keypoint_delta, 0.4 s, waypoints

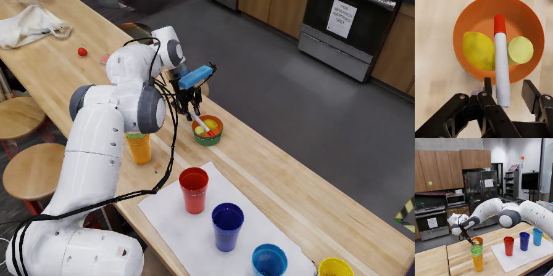R -53 888 969, 31 90 -30, -67 -2 -74, 43. Camera 972, 0 72 69, 100 0 0

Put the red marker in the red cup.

R501507500472499474530501537
